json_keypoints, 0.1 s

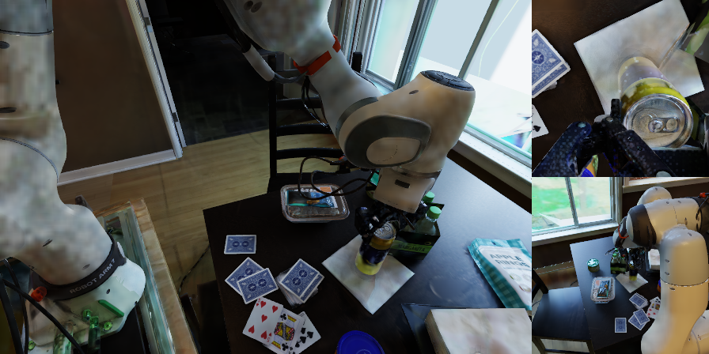R 540 -233 149, -2 0 -100, 94 -35 -2, 59. Camera 161 -405 629, 38 66 -65, 85 -52 -3
{"arm": {"points": [542.4, -233.3, 269.0, 503.0, -218.8, 149.8, 577.2, -246.6, 148.2]}}

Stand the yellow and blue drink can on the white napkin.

{"arm": {"points": [537.7, -234.1, 254.9, 519.6, -227.1, 134.9, 556.1, -240.9, 134.9]}}
